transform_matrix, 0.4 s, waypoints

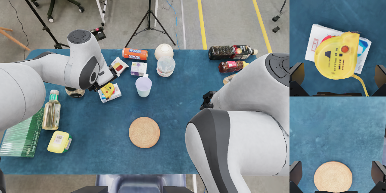R 336 -250 310, 1 1 -100, -100 -1 -1, 85. L 562 140 119, 0 0 -100, -62 78 0, 85. Camera 215 -55 825, 38 0 -93, 0 -100 0
right matrix: 0.006 -1.000 0.013 0.336 -1.000 -0.006 0.010 -0.250 -0.010 -0.013 -1.000 0.310; gripper: 0.085
left matrix: -0.782 -0.623 0.002 0.562 -0.623 0.782 0.003 0.140 -0.003 0.001 -1.000 0.119; gripper: 0.085

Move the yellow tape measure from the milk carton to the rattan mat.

left matrix: -0.836 -0.549 0.000 0.567 -0.549 0.836 0.001 0.138 0.000 0.001 -1.000 0.057
